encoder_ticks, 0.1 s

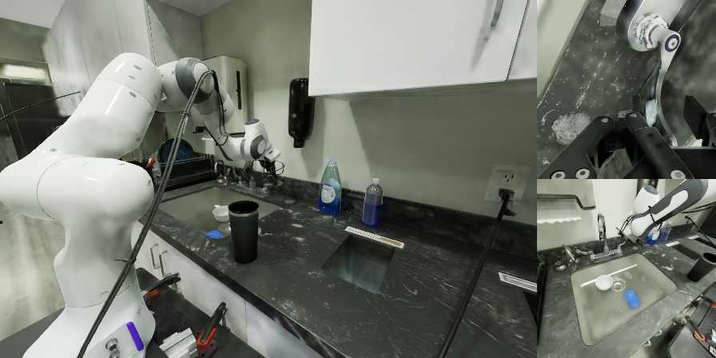R joints 21 40 -13 -94 5 162 71, 800 118 89, 50 -2 -87, 78 45 44, 45. Camera -101 -460 400, 79 54 -27, 56 -83 -1
2286,2499,1895,981,2105,3890,2861,45

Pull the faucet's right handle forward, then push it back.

2280,2536,1899,1008,2107,3903,2861,39
